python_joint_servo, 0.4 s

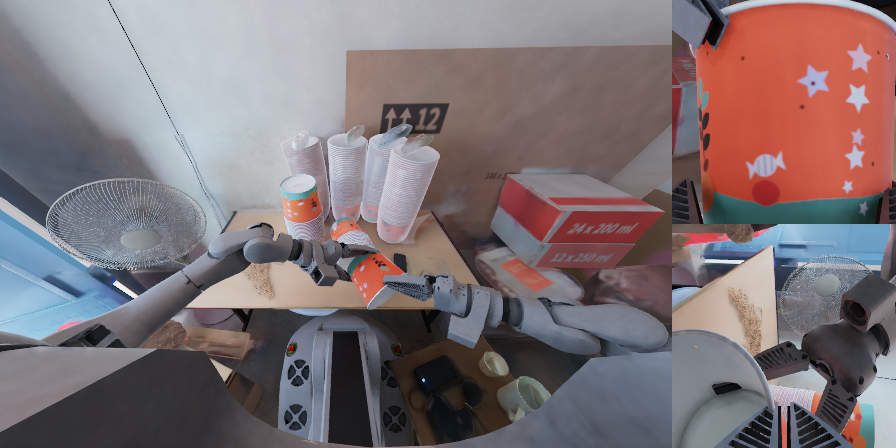R joints -114 -46 22 -115 -69 58 -16, 174 -115 238, 42 87 -24, 4 25 97, 4. L joints 66 47 28 -116 39 -32 -43, 263 -54 186, 23 -79 -58, -27 52 -81, 119. Base. Camera -110 22 708, 74 2 -67, 1 -100 -1
right.servo_j([-1.997, -0.794, 0.385, -2.002, -1.211, 1.007, -0.279])
right.gripper.move(0.004)
left.servo_j([1.145, 0.818, 0.483, -2.025, 0.673, -0.561, -0.744])
left.gripper.move(0.119)
base.move(0.000, 0.000, 0.000)

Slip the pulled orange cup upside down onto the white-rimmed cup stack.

right.gripper.move(0.001)
left.servo_j([1.144, 0.816, 0.484, -2.023, 0.678, -0.557, -0.744])
left.gripper.move(0.120)
